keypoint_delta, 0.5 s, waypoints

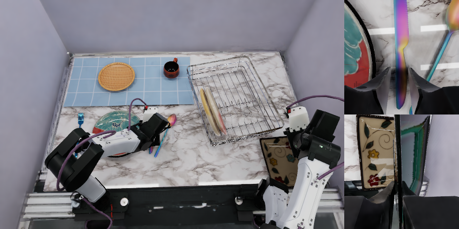R 439 764 317, 25 81 53, 92 -36 13, 9. L -86 935 432, 0 78 63, 100 0 0, 29. Camera 953, 1 86 50, 100 -1 0

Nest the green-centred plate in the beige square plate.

R508506505528500489510504487 L465417507528490502520505501
